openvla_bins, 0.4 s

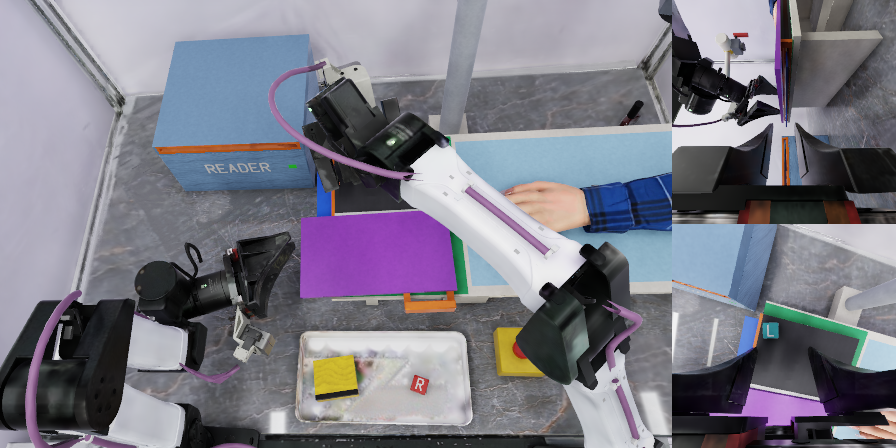R 38 -98 780, -8 -27 96, 95 -30 0, 81. L -78 36 760, 95 -30 4, 9 42 90, 31. Camera 835, -10 -44 -89

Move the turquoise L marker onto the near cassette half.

123 117 124 138 122 130 254 128 128 128 128 128 128 100
